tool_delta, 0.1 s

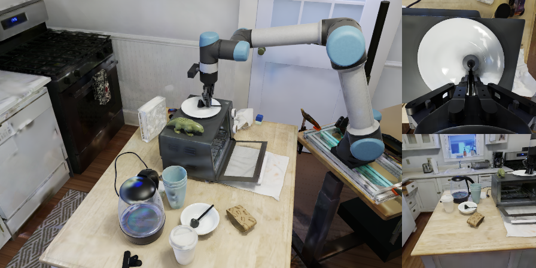R 31 712 1228, 1 100 0, 28 0 96, 9. Camera 951, 0 58 81, 100 0 0

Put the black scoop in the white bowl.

R485464455498497484491
